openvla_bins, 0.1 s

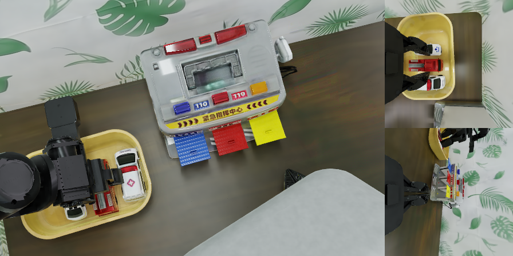R 183 89 948, -43 -81 40, 89 -44 8, 0. L -185 109 977, -1 16 99, 97 -23 4, 54. Camera 1013, 0 -19 -98

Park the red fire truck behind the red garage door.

128 127 128 128 128 128 0 128 128 128 128 128 128 147
